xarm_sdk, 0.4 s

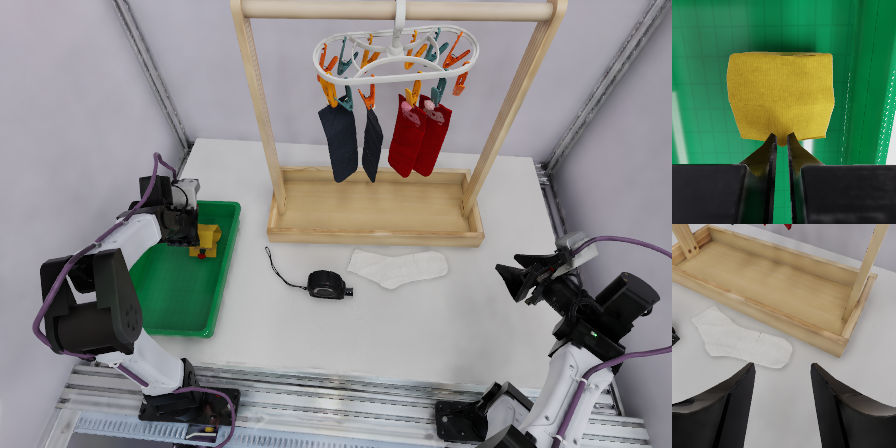R 260 -331 230, 85 51 -14, 51 -86 -1, 43. L 371 380 76, 53 0 -85, 1 -100 1, 4. Camera -107 -13 889, 56 4 -83, 6 -100 -1
right.set_servo_cartesian([260.2, -330.6, 230.4, -175.4, -81.7, 26.2])
right.set_gripper_position(422)
left.set_servo_cartesian([371.1, 379.8, 76.3, 179.5, -32.3, 0.6])
left.set_gripper_position(39)

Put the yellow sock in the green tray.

right.set_servo_cartesian([260.2, -330.5, 230.3, -175.3, -81.7, 26.0])
right.set_gripper_position(429)
left.set_servo_cartesian([378.8, 380.9, 63.7, 180.1, -33.8, 0.3])
left.set_gripper_position(0)
